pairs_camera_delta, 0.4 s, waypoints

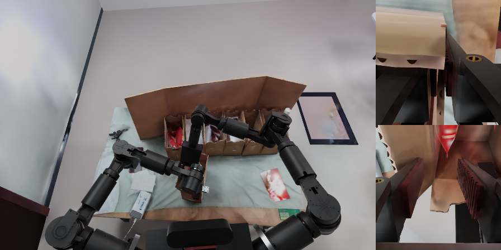R -10 273 1158, -14 82 55, 97 24 -10, 35. L 46 369 1174, 2 55 84, -13 83 -54, 5. Camera 1300, -3 -55 -84

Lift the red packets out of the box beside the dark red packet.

R: position x=+4 y=+16 z=+9 rotation rx=-1.1 ry=-0.2 rz=+0.1 grip=+1 | L: grip=-5
